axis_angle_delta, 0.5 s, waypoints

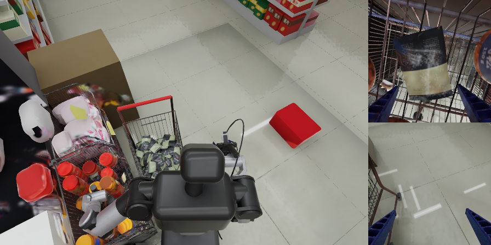R 434 -231 211, 79 10 -60, 13 -99 1, 103. L 1 575 16, -20 16 -97, 72 69 -4, 89. Camera -167 39 1485, 51 -1 -86, -1 -100 0

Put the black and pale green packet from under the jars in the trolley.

left position: 0.1 0.1 -0.1; rotation: -0.73 0.69 -0.03 0.1; gripper: 8.9
